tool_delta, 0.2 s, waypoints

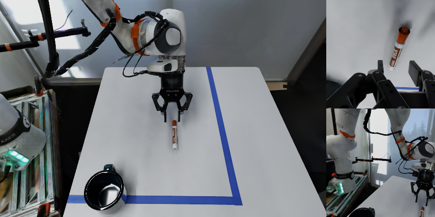R 31 567 411, 1 83 -56, 100 2 4, 44. Camera 631, 0 78 63, 100 0 0

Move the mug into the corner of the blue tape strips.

R458474500491505489499
